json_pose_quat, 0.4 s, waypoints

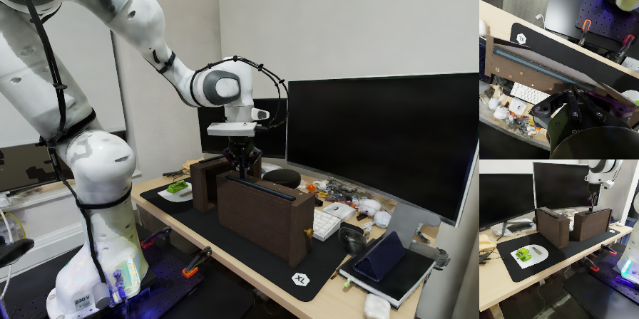R 374 -107 216, 1 -2 -100, -35 94 -2, 6. Camera -164 -589 488, 70 65 -29, 67 -74 -3
{"arm": {"position": [0.374, -0.107, 0.216], "rotation": [0.002, -0.175, 0.984, -0.011], "gripper": 0.006}}

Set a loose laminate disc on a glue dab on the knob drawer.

{"arm": {"position": [0.372, -0.046, 0.231], "rotation": [0.002, -0.220, 0.976, -0.001], "gripper": 0.000}}
